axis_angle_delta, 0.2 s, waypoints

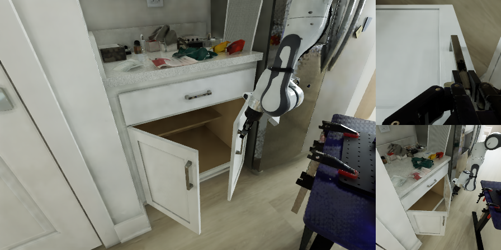R 506 -138 -325, 27 4 -96, -19 98 -1, 15. Camera 236 605 194, 55 -66 -51, -79 -61 -6

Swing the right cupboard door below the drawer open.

position: -4.9 -1.2 0.4; rotation: 0.03 0.22 0.97 8.7; gripper: 0.0
